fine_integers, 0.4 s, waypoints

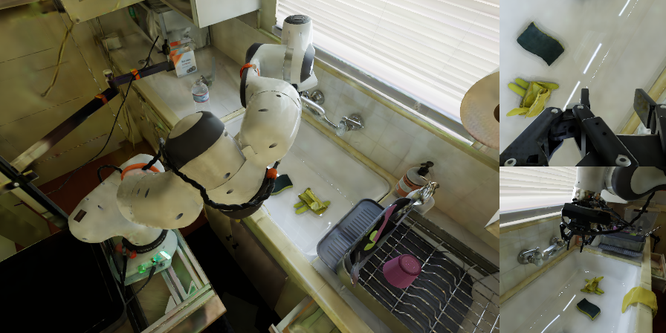R 638 51 373, 15 3 -99, 86 49 14, 49. Camera 60 -463 1006, 36 50 -79, 81 -59 0
63818,5105,37330,15272,26063,1503,4897

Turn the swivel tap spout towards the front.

67144,11792,42548,13477,26799,1074,4833
